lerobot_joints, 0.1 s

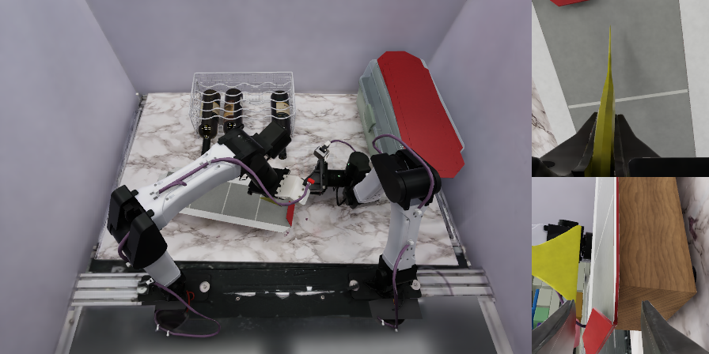R joints 12 121 37 79 -74 70, 286 -69 77, 7 100 -3, 24 -5 -97, 38. L joints -48 97 90 -67 20 65, 222 26 168, -8 -42 -90, -91 40 -11, 7. Camera -110 43 852, 49 -1 -87, -1 -100 0
{"right_j1.pos": 11.8, "right_j2.pos": 121.4, "right_j3.pos": 37.0, "right_j4.pos": 78.9, "right_j5.pos": -73.8, "right_j6.pos": 69.8, "right_grip.pos": 43, "left_j1.pos": -48.2, "left_j2.pos": 96.8, "left_j3.pos": 89.8, "left_j4.pos": -67.0, "left_j5.pos": 20.5, "left_j6.pos": 64.6, "left_grip.pos": 8}

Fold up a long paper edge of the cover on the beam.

{"right_j1.pos": 15.4, "right_j2.pos": 125.0, "right_j3.pos": 39.6, "right_j4.pos": 80.7, "right_j5.pos": -68.8, "right_j6.pos": 73.3, "right_grip.pos": 43, "left_j1.pos": -53.4, "left_j2.pos": 101.0, "left_j3.pos": 94.7, "left_j4.pos": -61.0, "left_j5.pos": 14.0, "left_j6.pos": 58.8, "left_grip.pos": 0}
